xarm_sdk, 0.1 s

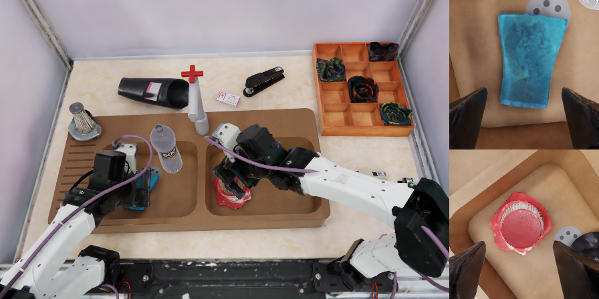R 232 -19 131, 40 57 -71, 82 -57 0, 76. L 214 265 65, 59 -4 -81, -10 -99 -3, 83. Camera -167 -31 964, 49 4 -87, 0 -100 -5
right.set_servo_cartesian([232.4, -19.3, 131.2, 180.0, -44.5, 55.1])
right.set_gripper_position(748)
left.set_servo_cartesian([213.8, 264.8, 65.0, -178.1, -36.3, -6.7])
left.set_gripper_position(814)

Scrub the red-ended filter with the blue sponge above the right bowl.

right.set_servo_cartesian([243.5, -7.2, 116.1, 179.9, -45.6, 55.1])
right.set_gripper_position(760)
left.set_servo_cartesian([212.1, 265.7, 51.2, -179.8, -30.5, -9.2])
left.set_gripper_position(816)
